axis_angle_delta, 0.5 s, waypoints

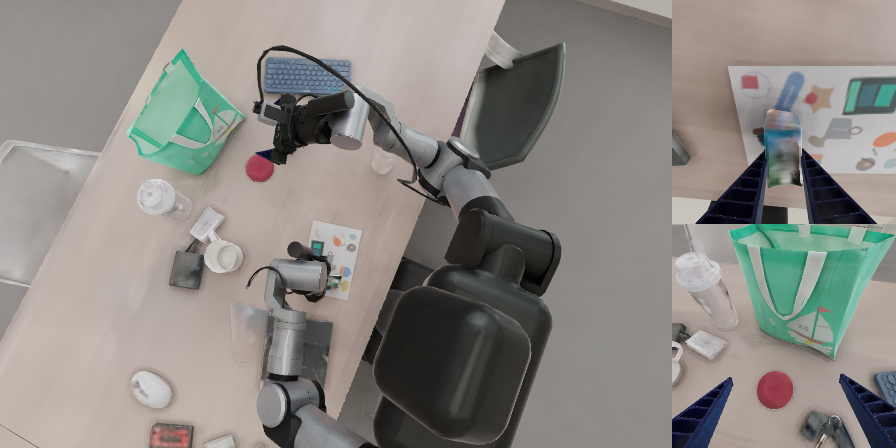R 541 -323 234, 79 22 -57, 26 -97 -2, 103. L 257 -46 34, -17 -3 -99, 21 -98 -1, 33. Camera 235 -64 1186, 5 -12 -99, -92 -38 0

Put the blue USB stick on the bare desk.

left position: 6.4 3.4 1.9; rotation: -0.01 -0.01 1.00 26.4; gripper: 0.0
